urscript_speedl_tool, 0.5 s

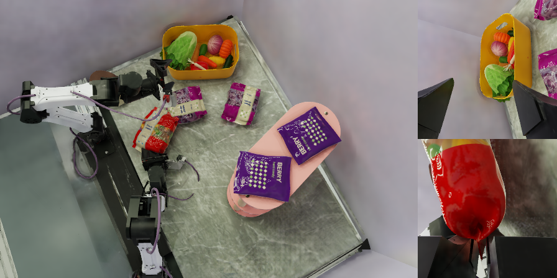R -253 1333 358, -19 32 93, 7 95 -31, 6. L -132 1075 566, 83 29 48, 3 83 -55, 84. Camera 1372, 0 96 29, 100 0 0

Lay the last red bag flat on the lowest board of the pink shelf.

speedl(in_tool([0.001, -0.163, -0.059, 0.34, 0.00, -0.01]), a=5) # right
rq_move(255) # right
speedl(in_tool([0.000, 0.000, 0.000, 0.00, 0.00, 0.00]), a=5) # left
rq_move(0) # left
